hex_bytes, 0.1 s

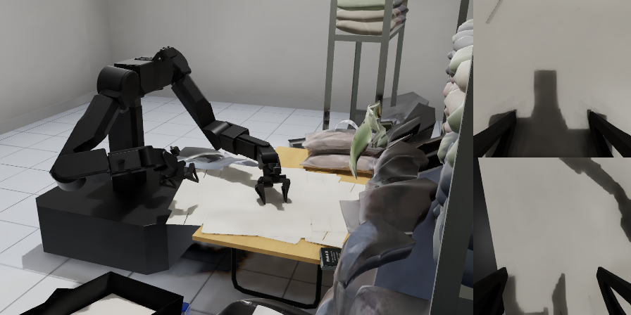R -192 712 1674, 49 74 46, 87 -38 -31, 99. L 144 777 1656, 13 77 -62, -98 -1 -21, 79. Camera 793, 0 34 94, 100 0 0

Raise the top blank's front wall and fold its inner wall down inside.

82E7AB8158707F977A01B80080080080080080033A
